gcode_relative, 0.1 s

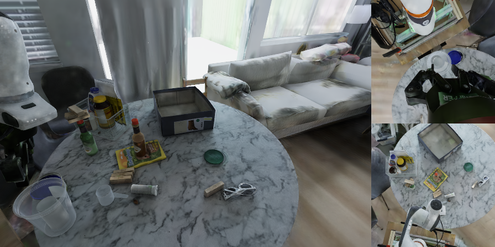R 248 -43 221, -21 12 -97, 50 87 0, 60. Camera 231 -515 567, 67 47 -57, 57 -82 0

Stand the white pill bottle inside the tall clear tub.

G91 G1 X0.0 Y0.0 Z0.0 A0.0 B0.0 C0.0 S59.7
